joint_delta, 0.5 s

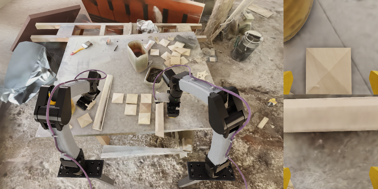R joints 27 110 80 -59 -3 -60, 315 -143 73, 0 5 -100, 100 -6 0, 93. L joints -5 110 66 -36 -28 -67, 375 353 40, 21 45 -87, 90 -43 0, 90. Camera -121 -6 843, 56 3 -83, 2 -100 -2

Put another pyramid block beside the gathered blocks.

R500500498494491500501 L501510482536499502501
